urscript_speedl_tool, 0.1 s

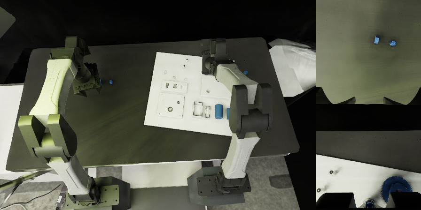R 212 846 540, -4 75 67, 100 0 6, 13. L -273 757 378, -5 98 20, 97 -1 26, 51. Camera 877, -1 92 40, 100 1 0

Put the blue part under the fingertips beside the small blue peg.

speedl(in_tool([0.076, 0.008, -0.095, 0.00, 0.02, 0.00]), a=5) # right
rq_move(255) # right
speedl(in_tool([0.000, 0.000, 0.000, 0.00, 0.00, 0.00]), a=5) # left
rq_move(81) # left
